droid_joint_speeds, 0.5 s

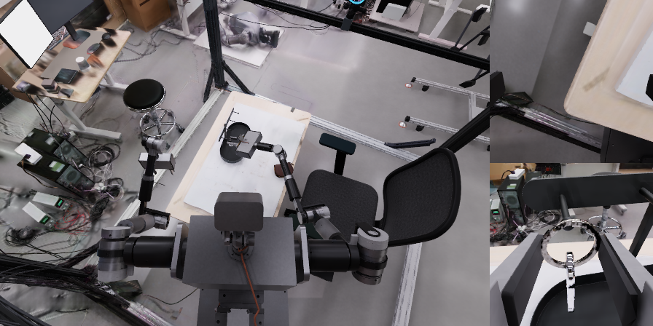R joints 134 -102 -97 -42 62 53 -77, 670 84 183, 40 85 -35, 90 -43 0, 29. L joints -111 -86 103 -110 -10 132 -17, 466 428 173, -2 2 -100, 1 -100 -2, 82. Camera -142 -20 1408, 48 2 -88, 2 -100 -1

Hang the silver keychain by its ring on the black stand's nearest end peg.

[0.09, -0.06, 0.01, 0.18, 0.02, -0.08, -0.07, 0.69, 0.00, 0.00, 0.00, 0.00, 0.00, 0.00, 0.00, 0.00]
